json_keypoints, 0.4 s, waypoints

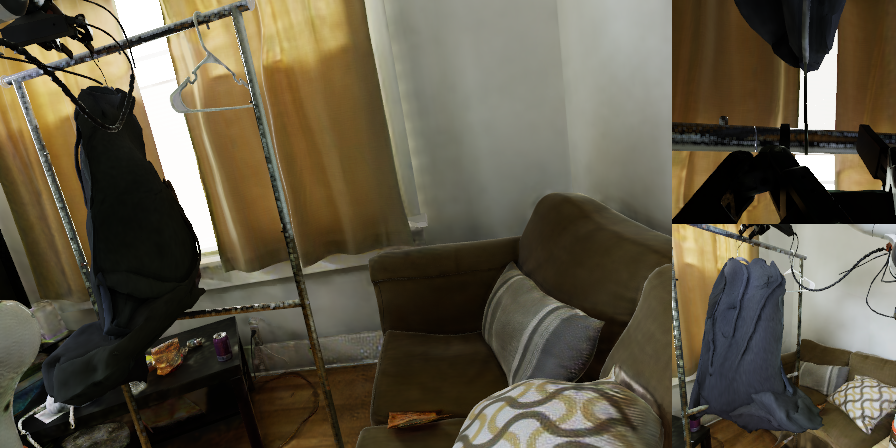R 600 328 1174, 78 41 -47, -47 88 -2, 50. Camera -173 -681 858, 86 45 -23, 40 -89 -21
{"arm": {"points": [505.5, 279.1, 1230.6, 615.9, 296.9, 1174.8, 583.1, 358.7, 1173.5]}}

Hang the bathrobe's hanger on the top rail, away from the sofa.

{"arm": {"points": [471.9, 262.1, 1236.6, 580.5, 275.4, 1176.0, 548.9, 338.1, 1173.8]}}
